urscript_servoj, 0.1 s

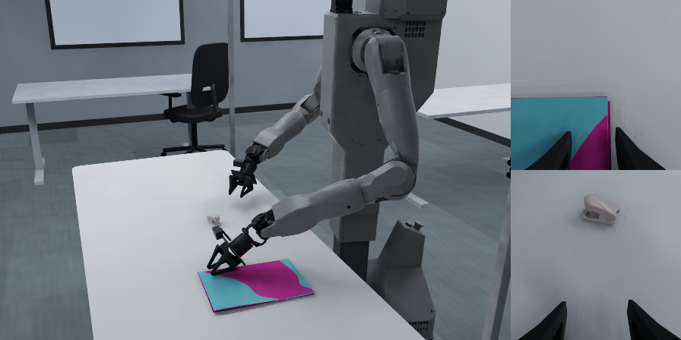R joints -10 -41 50 96 -25 -13 15, 481 -37 60, 45 73 -52, 85 -52 1, 49. L joints -3 36 -12 -79 47 14 -17, 595 473 21, 80 19 -57, 23 -97 0, 35. Torso joints -200. Base. Camera 622 1898 869, -11 -93 -34, -99 11 0
servoj([-0.1691, -0.7138, 0.8722, 1.6760, -0.4441, -0.2192, 0.2692]) # right
rq_move(116) # right
servoj([-0.0559, 0.6311, -0.2174, -1.3793, 0.8142, 0.2484, -0.2907]) # left
rq_move(156) # left
set_torso([-0.200])
set_base([0.000, 0.000, 0.0000])

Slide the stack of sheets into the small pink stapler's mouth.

rq_move(113) # right
servoj([-0.0559, 0.6294, -0.2186, -1.3769, 0.8123, 0.2426, -0.2895]) # left
rq_move(153) # left
set_base([0.000, 0.000, 0.0002])
